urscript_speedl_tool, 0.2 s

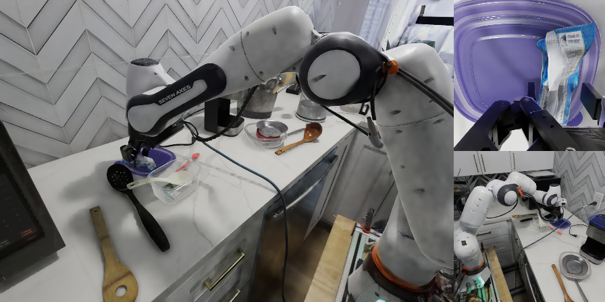R -277 451 637, -23 97 11, -43 0 -90, 52. Camera 478, 3 53 85, 100 -5 0

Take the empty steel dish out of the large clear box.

speedl(in_tool([-0.028, -0.001, -0.113, 0.00, 0.00, 0.00]), a=5)
rq_move(101)
